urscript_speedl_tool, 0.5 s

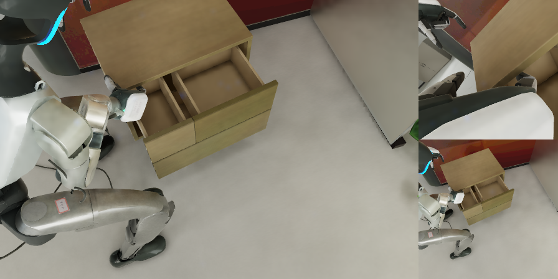R -264 875 618, -39 23 89, 73 66 15, 89, tips -14 85 182, -10 187 174, -18 119 111, -38 113 100, -60 114 95. L -410 804 804, 9 97 -24, 46 18 87, 98, tips -3 71 183, -7 187 180, 3 113 110, 24 115 104, 44 119 101. Camera 1346, -1 90 44, 100 1 0

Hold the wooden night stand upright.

speedl(in_tool([-0.009, 0.003, 0.001, -0.01, -0.02, 0.01]), a=5) # right
rq_move(18) # right
set_thumb([0.000, 0.000, 0.000]) # right
set_index([0.000, 0.000, 0.000]) # right
set_middle([0.000, 0.000, 0.000]) # right
set_ring([0.000, 0.000, 0.000]) # right
set_little([0.000, 0.000, 0.000]) # right
speedl(in_tool([0.000, 0.000, 0.000, 0.00, 0.00, 0.00]), a=5) # left
rq_move(0) # left
set_thumb([0.000, 0.000, 0.000]) # left
set_index([0.000, 0.000, 0.000]) # left
set_middle([0.000, 0.000, 0.000]) # left
set_ring([0.000, 0.000, 0.000]) # left
set_little([0.000, 0.000, 0.000]) # left
